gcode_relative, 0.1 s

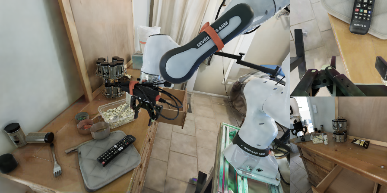R 442 191 92, 3 21 -98, 100 -7 2, 68. Camera 234 599 505, 38 -76 -53, -88 -47 5

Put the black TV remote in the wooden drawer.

G91 G1 X1.3 Y12.0 Z-0.3 A0.0 B0.1 C-0.7 S68.3
